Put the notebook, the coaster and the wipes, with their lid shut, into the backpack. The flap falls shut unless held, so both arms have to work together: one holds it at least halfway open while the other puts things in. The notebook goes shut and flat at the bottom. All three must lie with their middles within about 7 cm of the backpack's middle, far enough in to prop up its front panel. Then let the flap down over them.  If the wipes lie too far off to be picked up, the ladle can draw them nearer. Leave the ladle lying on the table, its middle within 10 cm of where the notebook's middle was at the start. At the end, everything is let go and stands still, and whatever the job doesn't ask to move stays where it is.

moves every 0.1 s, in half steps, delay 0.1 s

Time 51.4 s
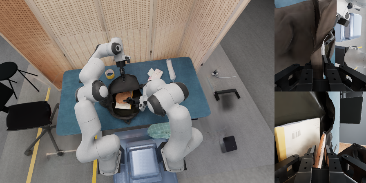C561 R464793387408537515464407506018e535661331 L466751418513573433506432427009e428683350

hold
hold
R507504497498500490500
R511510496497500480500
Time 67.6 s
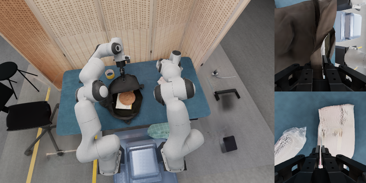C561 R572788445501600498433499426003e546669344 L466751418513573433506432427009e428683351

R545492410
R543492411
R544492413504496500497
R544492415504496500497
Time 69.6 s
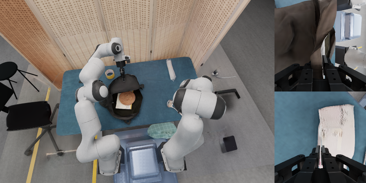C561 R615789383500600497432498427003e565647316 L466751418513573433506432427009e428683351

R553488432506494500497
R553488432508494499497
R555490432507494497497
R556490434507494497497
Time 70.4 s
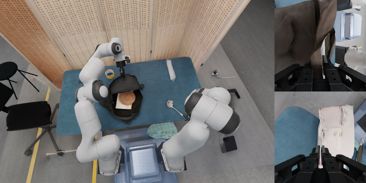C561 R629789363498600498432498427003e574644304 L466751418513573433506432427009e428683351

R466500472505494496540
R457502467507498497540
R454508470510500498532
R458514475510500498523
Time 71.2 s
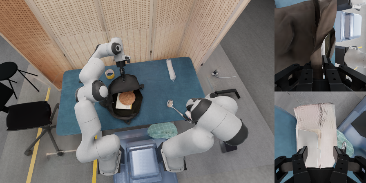C561 R620794353498600498433497425050e578642295 L466751418513573433506432427009e428683351

R501518504504498494500
R507520506502496493500
R511520506501496491500
R513522506501494491500
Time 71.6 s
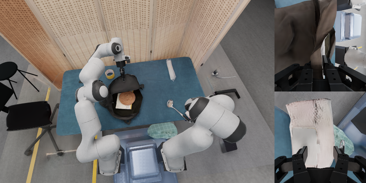C561 R618796352496600500432498426050e577643297 L466751418513573433506432427009e428683351

R514522508498494490500
R514520508498494490500
R512516504496494491500
R514512503495494491500
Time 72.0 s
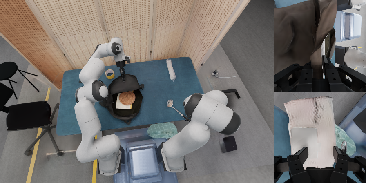C561 R617798352497600502432499426050e574643304 L466751418513573433506432427009e428683351

R513508501495494493500
R511506502498496494500
R511506502498496494500
R511506502498496494500
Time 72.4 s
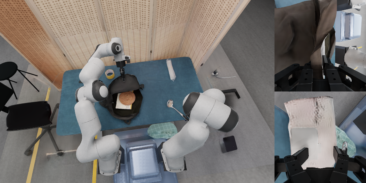C561 R617799352498600501433499426050e573644306 L466751418513573433506432427009e428683351

R511504502498496494500
R511504502
R511502502
R511500502
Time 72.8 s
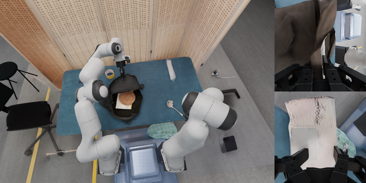C561 R618800352499600500434500425050e572644308 L466751418513573433506432427009e428683351

R510498503
R507498502
R503498501
hold
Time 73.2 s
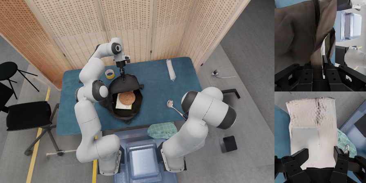C561 R619800353500600500434500425050e572645309 L466751418513573433506432427009e428683351

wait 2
R496498506
R494498511
R491498516
R487498522
R486500520
R486500518
R494476517
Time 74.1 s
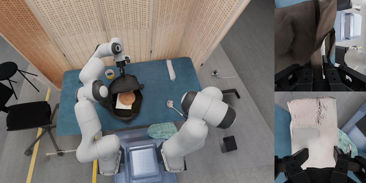C561 R619799354501600500434501424050e572645309 L466751418513573433506432427009e428683351

R502452516
R524440523
R534434528504504509500e552484401
R540438527504510516500
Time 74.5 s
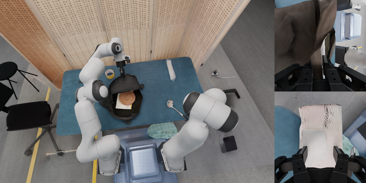C561 R624795355506600498436503423050e573644306 L466751418513573433506432427009e428683351

R542444525503512518500
R533458513500516523500
R521470505499520530500
R508482493497526537500
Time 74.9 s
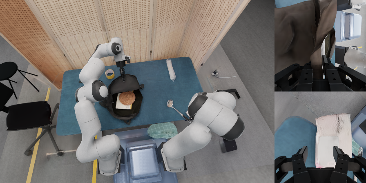C561 R633788358500600501431500428050e576643301 L466751418513573433506432427009e428683351

R503490486494530541500
R503494480490532542505
R503496480490532542505
R504496481491534544500
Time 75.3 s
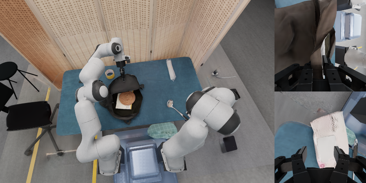C561 R635786356481598502421486440053e575645307 L466751417513573433506432427009e428683351

R502496482491534544500
R501496485494534545500
R501494487494534545500
R502494489494534545505
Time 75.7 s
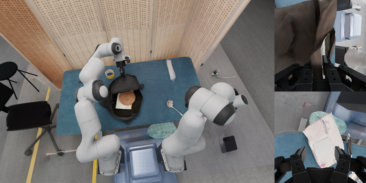C561 R637786352463593504416468457055e577649317 L466751417513573433506432427009e428683351

R503492490494534545505
R505492492494536545500
R505492492494536547500
R505490492494538547500
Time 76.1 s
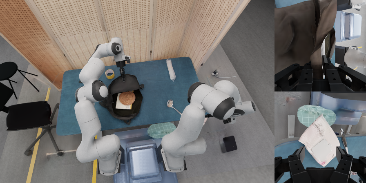C561 R638787348447584511417451472060e583654325 L466751417513573433506432427009e428683351

R506488493494538547500
R507486495494538547500
R507484497493538548500
R509482496493538548506
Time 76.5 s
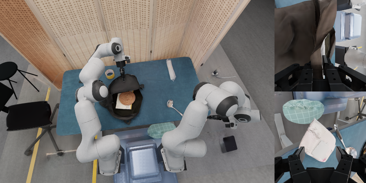C561 R640787345434572522425434489060e593661330 L466751417513573433506432427009e428683351

R510480498493538548506
R512480498494538547505
R512478498494538547500
R514478497494538547500
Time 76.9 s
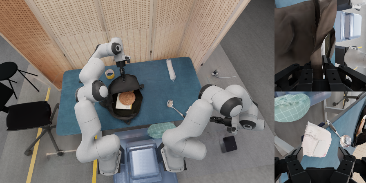C561 R641787342426558534440420504067e603668331 L466751417513573433506432427009e428683351

R516476496494538547500
R515482499496534545500
R515490499497530542500
R510508505498522533500
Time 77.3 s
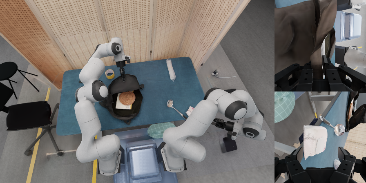C561 R643788339424544547458411516067e612675330 L466751417513573433506432427009e428683351

R507520508499514526500
R505520513501508519500e528548511
R503516518501504515500e520542514
R503510518501500513500
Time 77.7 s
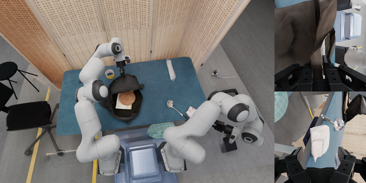C561 R644794337425538554468408520067e618682329 L466751417513573433506432427009e428683351

R503504518502498510500
R504496516503498507500
R506492515503498507500
R506490515505500507500
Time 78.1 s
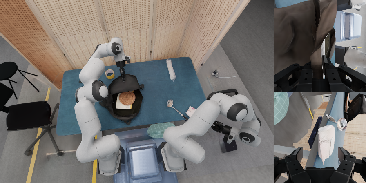C561 R644799338424538553469407522067e620687331 L466751417513573433506432427009e428683351

R506492515505500507500
R505492513505500507500
R505488513505500507500
R505484513506500504500
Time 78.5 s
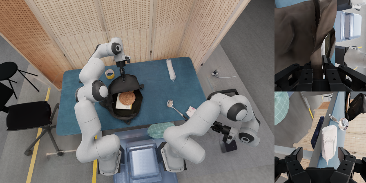C561 R644801338424537553470407522067e621689331 L466751417513573433506432427009e428683350

R505478513506498504500
R505474513506498504500
R506474515506498504500
R505474513506498504500
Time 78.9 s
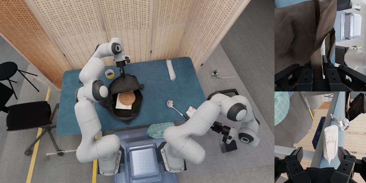C561 R644802338424537553470407522067e621690331 L466751417513573433506432427009e428683350

R504476511504500505500
R503482507
R501486504
R501492502
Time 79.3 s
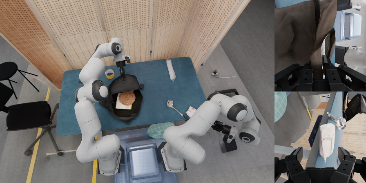C561 R645800339423535554471406519067e621690331 L466751417513573433506432427009e428683350

R498494501
R498496501
R498496501
R498496501
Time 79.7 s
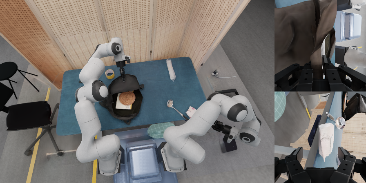C561 R645799339423534554472406519067e621689331 L466751417513573433506432427009e428683350

R498496501
R498496501
hold
hold
